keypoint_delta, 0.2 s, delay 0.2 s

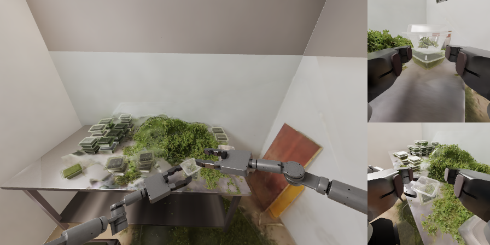R 125 585 593, -76 38 54, 58 1 81, 100. L 26 755 602, 85 4 53, 53 1 -85, 101. Base. Camera 817, 1 49 87, 100 -2 0

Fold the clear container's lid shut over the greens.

R500500500497500496503500504 L460491476498500505502500497 B500500500
